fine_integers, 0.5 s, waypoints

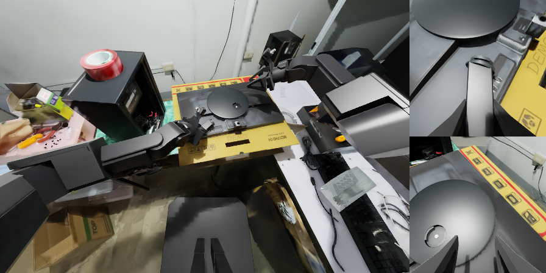R 704 -175 244, 28 76 -59, 94 -35 0, 41. L 512 36 162, 54 -51 -67, -69 -72 0, 28. Base. Camera 218 27 626, 49 0 -87, 1 -100 1
70403,-17527,24386,-19794,-13820,-10124,4127,51213,3590,16201,24334,-9750,10911,2836,0,0,0

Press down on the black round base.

70825,-16103,21213,-19735,-13868,-10143,4234,50689,3446,20898,23107,-13479,9810,0,0,0,-4
